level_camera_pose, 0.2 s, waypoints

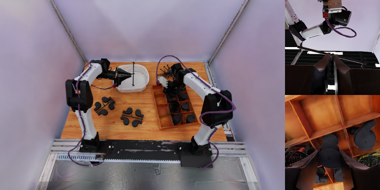R 181 751 448, -36 93 10, 18 -3 98, 40. L -91 594 491, 98 18 -10, 12 -9 99, 4. Camera 853, -2 86 51, 100 2 0
R545688362464593510518497598040 L477649373598518490512491599004

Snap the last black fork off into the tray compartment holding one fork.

R547693361465594506519500598000 L477649373598518490512491599000
